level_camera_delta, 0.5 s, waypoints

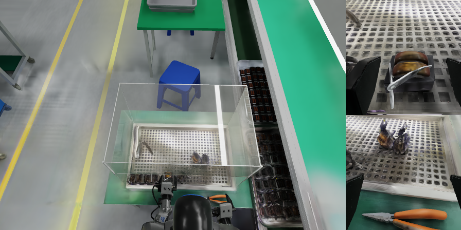R 203 1035 147, -13 32 94, 99 2 13, 82. L -31 1111 258, 6 27 96, 100 0 -7, 62. Camera 1163, -1 87 50, 100 1 0

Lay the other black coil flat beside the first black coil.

R500500500 L495442455500500499520
